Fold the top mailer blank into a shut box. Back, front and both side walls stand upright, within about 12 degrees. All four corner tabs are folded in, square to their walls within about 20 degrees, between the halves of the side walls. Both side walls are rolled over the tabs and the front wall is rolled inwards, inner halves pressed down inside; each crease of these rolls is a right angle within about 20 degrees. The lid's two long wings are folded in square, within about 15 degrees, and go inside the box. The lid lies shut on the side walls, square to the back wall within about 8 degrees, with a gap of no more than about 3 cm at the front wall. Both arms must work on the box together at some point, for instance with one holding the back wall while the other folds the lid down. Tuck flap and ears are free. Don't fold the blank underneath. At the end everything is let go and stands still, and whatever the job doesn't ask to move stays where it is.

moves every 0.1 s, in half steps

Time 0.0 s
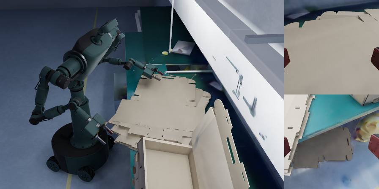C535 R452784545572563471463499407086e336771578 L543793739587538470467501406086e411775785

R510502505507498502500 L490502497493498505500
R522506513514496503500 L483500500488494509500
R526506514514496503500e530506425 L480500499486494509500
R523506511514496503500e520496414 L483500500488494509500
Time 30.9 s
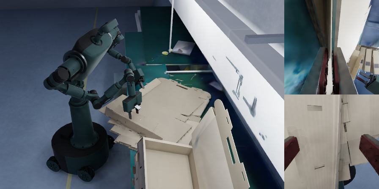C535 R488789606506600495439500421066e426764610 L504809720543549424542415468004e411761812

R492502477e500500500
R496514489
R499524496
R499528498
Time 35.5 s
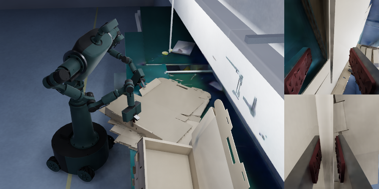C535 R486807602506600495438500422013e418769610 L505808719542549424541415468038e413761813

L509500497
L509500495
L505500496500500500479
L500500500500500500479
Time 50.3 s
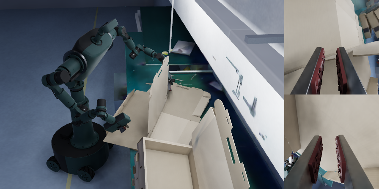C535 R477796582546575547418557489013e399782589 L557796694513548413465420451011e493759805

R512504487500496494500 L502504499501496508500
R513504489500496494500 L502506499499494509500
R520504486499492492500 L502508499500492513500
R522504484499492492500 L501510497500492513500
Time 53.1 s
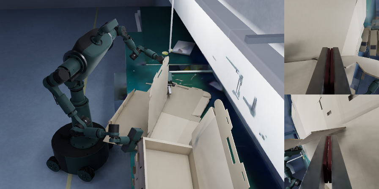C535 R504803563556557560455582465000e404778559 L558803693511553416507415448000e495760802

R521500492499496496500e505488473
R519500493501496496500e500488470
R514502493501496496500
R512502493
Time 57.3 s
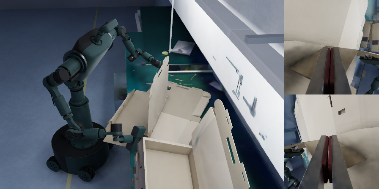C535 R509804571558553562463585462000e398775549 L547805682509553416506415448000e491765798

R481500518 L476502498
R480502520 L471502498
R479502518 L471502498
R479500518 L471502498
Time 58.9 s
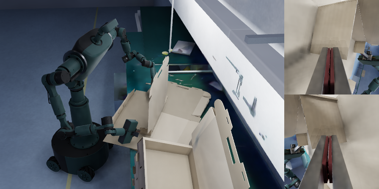C535 R497802583559553561464585462000e385778552 L530802679510552415505415448000e480770800

R481496501 L485498512
R475494503 L480494516
R473494501 L476494517
R472494500 L476494517
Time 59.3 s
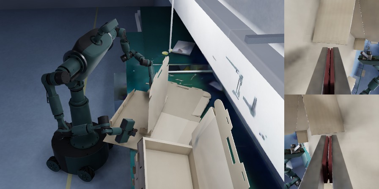C535 R493801583559553561464585462000e380778552 L526801682510552415505415448000e477770803

R483496500 L484498510
R482496502 L484498510
R476496505 L479496512
R472496506 L475498513
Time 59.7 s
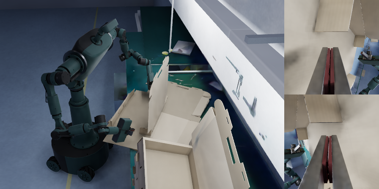C535 R487800583559553562464585462000e375778552 L521800685510552415505415448000e473770806

R472496506 L475498513
R482498502 L484498508
R482498502 L484498508
R476496505 L479496512
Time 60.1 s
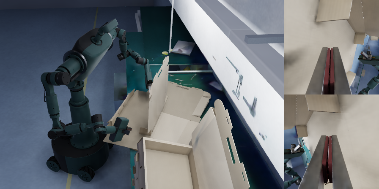C535 R483799584559553561464585462000e370778553 L517799687510552415505415448000e469770809

R472494506 L473496514
R472496506 L475496513
R482498504 L484500510
R482498502 L483498511
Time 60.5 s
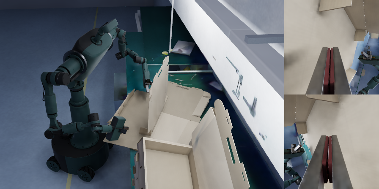C535 R478798585559553561464585462000e365777553 L513798689510552415506415448000e465769811

R476494505 L477496513
R472496506 L475498513
R472496506 L475496513
R480498503 L482498509
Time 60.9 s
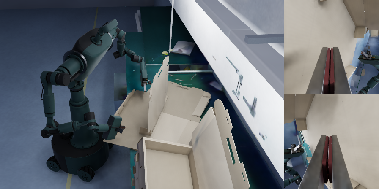C535 R473797586559553562464585462000e361777554 L508797692510552415505415448000e461769814

R482496502 L482498509
R476496505 L479496512
R472496506e471498515 L475496513
R472496506e471496515 L475496513
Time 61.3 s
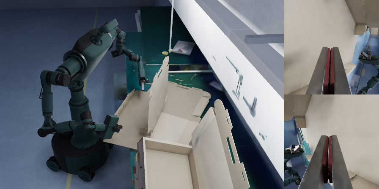C535 R467796586559553561463585462000e355776556 L504796694510552415506415448000e456768816

R482496502 L482498509
R482496504 L482498509
R476496505 L479496512
R472496506 L475496513
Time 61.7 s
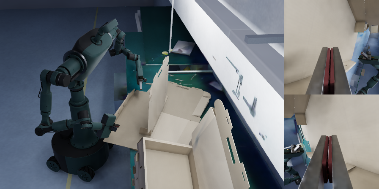C535 R463795587559553561463585462000e351775557 L500795696510552415506415448000e452767818

R472496506 L475496513
R482496502 L484498508
R482496502 L482498509
R476496505 L477496513
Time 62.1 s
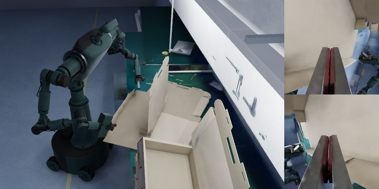C535 R458794588558553561463585462000e346773558 L495794699510552415506415448000e446765820

R472496506 L475498513
R472496506 L475496513
R482498504 L482498509
R482500504 L482502509
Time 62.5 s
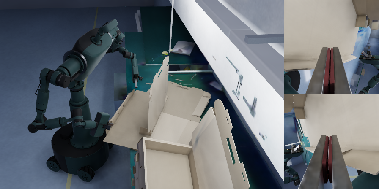C535 R453794589558553561463585462000e340771560 L490793701509553415506415448000e441763822

R475500507 L478502510
R473502508 L474502512
R473502508 L474502512
R482500504 L481502507
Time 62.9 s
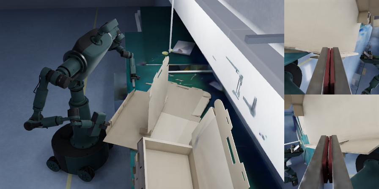C535 R447794590558553561463585461000e334768562 L485794704509553416506415447000e435760824

R482502504 L481502507
R476504509 L476504509
R474504510 L474506510
R474504510 L474504510e480480514
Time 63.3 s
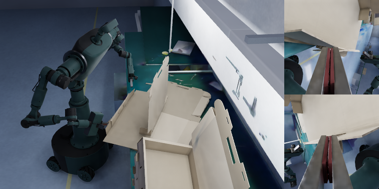C535 R442795592558553561463585461000e330765564 L481794705509553416506415447000e430758825

R481502507 L481504507e490484512
R483508506 L483510506
R481514507 L479514508
R479518508e474478503 L477518508
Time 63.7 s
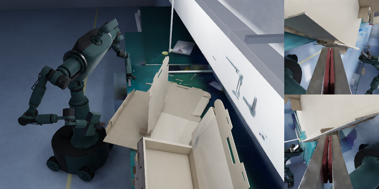C535 R439796593559553561464585461000e326763567 L477795707510552415506415448000e426755827

R485514506e479478495 L485514506
R492518503 L492518503
R496524501 L496524501
R496526501 L496526501
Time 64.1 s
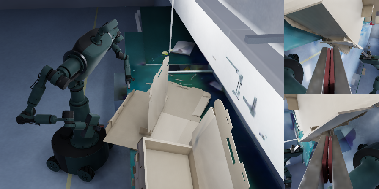C535 R437801593559553561464585461000e323760567 L475800707510552415506415448000e425753828

R497526503 L496526501
R499518503e493490488 L498518501
R510508498e503494473 L509508497
R521504494 L523504492
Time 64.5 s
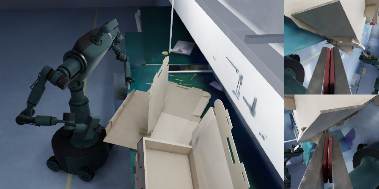C535 R437804594558553561463585462000e323760565 L475803707510552415506415448000e427754828

R528502494 L526504488
R528502494 L526502488
R525504493 L526502488
R521502494e514502476 L522502490
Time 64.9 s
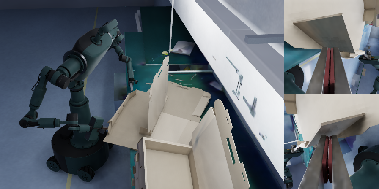C535 R444805592559553561463585462000e329764562 L482804704510552415505415448000e433758826

R523500500e516502473 L519500487
R526500501 L519500482
R527500503 L521500482
R527500503 L521498482
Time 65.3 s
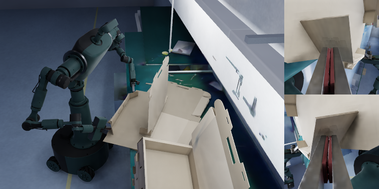C535 R449805592559553561463585462000e334766558 L486804701509552415505415448000e437762823

R527498503 L521498482
R522498503 L518498485
R521500510 L510498481
R521500516e514506493 L506500475
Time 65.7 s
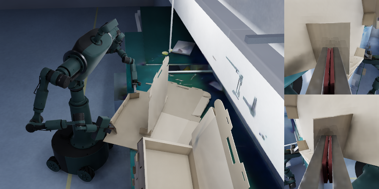C535 R453805593559553561463585462000e338769558 L488804698509552415505415448000e440765820

R520498518e515506494 L507500472
R520500518 L507498474
R521500518 L507498474
R518498515 L505500479
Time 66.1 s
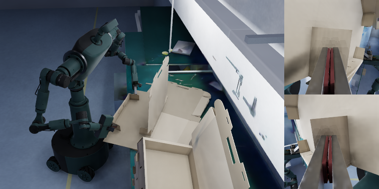C535 R458804597559553561463585462000e342771558 L490804692509552415505415448000e441770814

R502496495501500497514 L506494500500502500514
R492492479501500497512 L507490519500502500512
R491490476500500500505 L507492525
R491492480 L505492524
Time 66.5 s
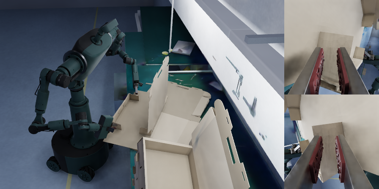C535 R458803594559552561464585462013e342770556 L491803695509553416506415447013e443768816

R490492478500500500512 L505492524500500500512
R489490476500500500512 L505492526500500500512
R489490476 L505492526
R490492478 L505492524
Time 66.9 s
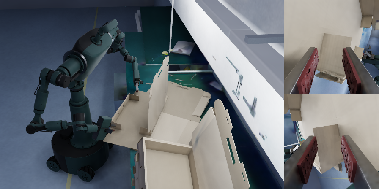C535 R456801589559552561464585462025e340768553 L493801700509553416506415448024e445763822

R490494478500500500514 L506494523502502499514
R491494476500498500514 L507496525501504497514
R491496476 L505496526499506498500
R492496477 L505496524
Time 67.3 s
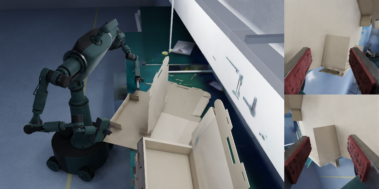C535 R453800584559552562465585462039e339766550 L494800705507552415503415448038e451755829

R494498477500498500515 L507498525501506497516
R493498475500496500515 L505500526502510495516
R492498473498496501505e500488477 L507500525502510495500
R494500477 L506502523501508496500
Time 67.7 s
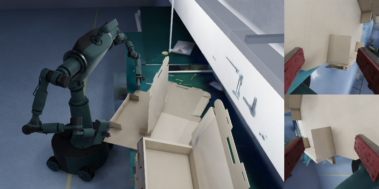C535 R452800578557553563465585460054e339764547 L496799710504552415496415447054e459745835

R497500486 L503502514
R496500489500498500516 L503500514502504499516
R494500483500496500516 L504500518501506497516
R496498482 L502502518501506497500
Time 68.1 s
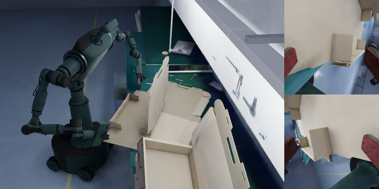C535 R451800575556553564466585460070e339763545 L497799714502553415493415447070e467737838

R496498484 L502502516501506497500
R497500486499498498500 L503500514501506497500
R497500486 L503500514502504499500
R497500491 L502500510500504500500e503490501
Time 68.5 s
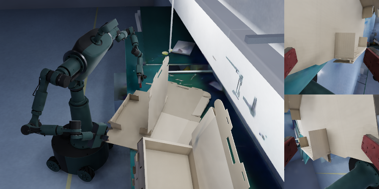C535 R450799572556553564467585459070e339762544 L498799717499553415488416447070e473729839

R497500492500498500516 L501500508500504500516e492502501
R497498492500498500516 L503500509500502500516
R498498490e507508506 L503500509501502497500
R497500492e507510508 L501500508
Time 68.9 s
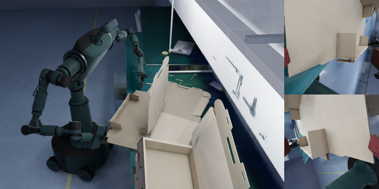C535 R449799570555553564467585458086e339763544 L499799719499554416487416447085e472729840

R498500494500498500500 L500500506500504500500
R498500494 L500502506
R500500494 L504500505499502498500
R500500494 L502500506
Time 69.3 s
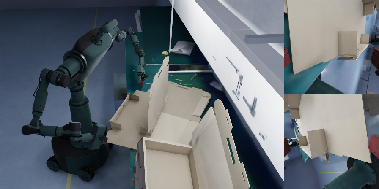C535 R449800569555553565467585458086e340763544 L499799720497554416485416447085e470730840

R498500494 L501500508
R497500492500498500500e508512510 L501500508502502499500
R497498492e510514511 L502500506502504499500
R501498496 L502500506
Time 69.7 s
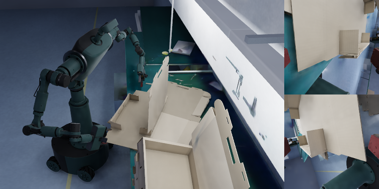C535 R448799567554553565468585458086e341764545 L499799722496554416484417447085e468731840

R498500494 L502500506499502498500
R498500494 L500500506
hold
hold
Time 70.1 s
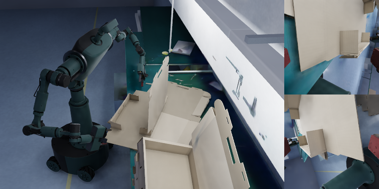C535 R448799566554553565468585458086e341765545 L500799722496554416482417447085e467731840

Re507508506
Re507508506
hold
hold
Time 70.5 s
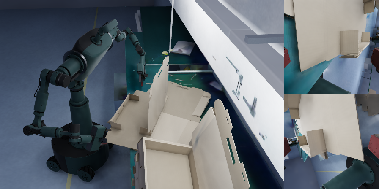C535 R448799566554553565468585458086e341765545 L500799722496554416482417447085e467731840

hold
R501510502 L499512496
R502522506500498500500 L497522492
R503526508 L497524491
R502518506 L497516492
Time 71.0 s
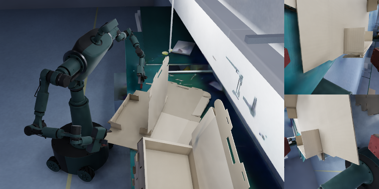C535 R448803567553553566468585457086e342766546 L498803722495555416482417447085e468733839

R502516506 L499516492
R502522506e508518523 L497522492
R503526508e512520527 L497524491
R503518508 L499516492
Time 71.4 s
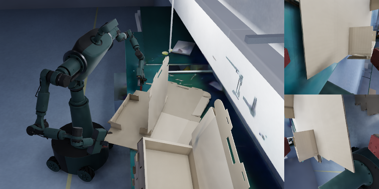C535 R449808568553553566468585457086e344769550 L497808720495555416482417447085e469736838

R505506513 L496506484
R508500523 L494500477
R505502519 L496498482
R505500519e506510517 L495498481e497518492
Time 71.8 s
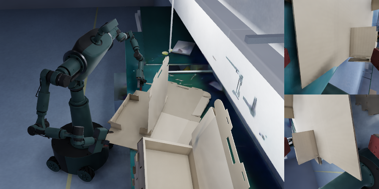C535 R450809571553553566468585457086e344770552 L497809717495555417482417446085e471738837

R508500523e507510519 L493500475e492526490
R507500519 L495500481
R503488509 L498488490
R502476506498500501500 L498476494502500499500
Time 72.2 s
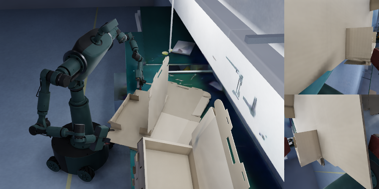C535 R452808575554553565468585457086e345771554 L496808713496555416482417447085e470741835

R499480504 L499480496
R500482506496498499495 L499482496503502497495
R501478508493496498495 L497476492506500498495
R502476510490496497500 L497474491506500498500
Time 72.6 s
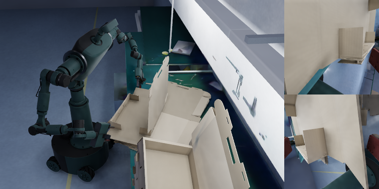C535 R452802577553555564469583453083e345771553 L495802711496558418481419444082e468743835

R500486506495498498500 L498486494
R498486507495498498491 L500486494504500499491
R500480511491496499491e498490482 L498478490506500498491
R500476513489496498500e498488477 L498474488505500496500
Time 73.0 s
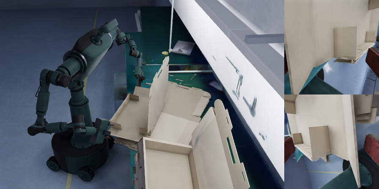C535 R452798579552558562472581448075e344769551 L494799710496561421480422441074e466746834

R501482508490496497500 L497482492
R499500503492496496481 L502500499504500499482
R497514497492496496481 L501512504504500499482
R497514497493496498493 L501514504504500499493
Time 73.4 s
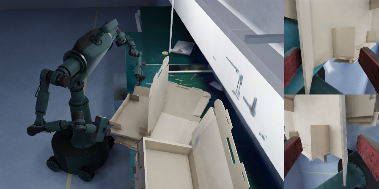C535 R452798579552561560476578442058e344768549 L494798709497562422479423440058e465748832

R497514497493496498481 L501514504504500499480
R499512496493496498481e493488486 L503510501504500499481
R497512499495498498493e493486481 L501510502504500499493
R497510497495498498500 L501510502
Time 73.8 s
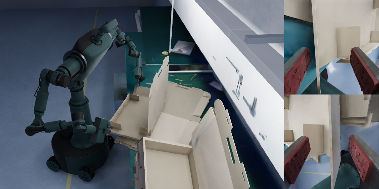C535 R451800579552563558479575438041e343766547 L494800710498564423478425438040e465749832

R497508499 L501506502
R499506496498498501479 L501504504500500500480
R498506494500500500479e496488484 L502506506502500499480
R500504494500500500492e494486483 L501506504500500500492
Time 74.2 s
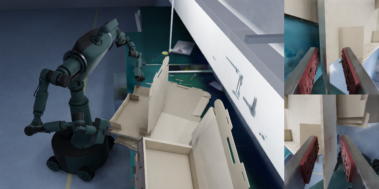C535 R451802578551563558479575437022e342765546 L495801710498564424478425437022e465749832

R498504494 L501504504
R499506496 L501504504
R499504496 L501504504
R499504496500500500479e494486485 L501504504500500500480
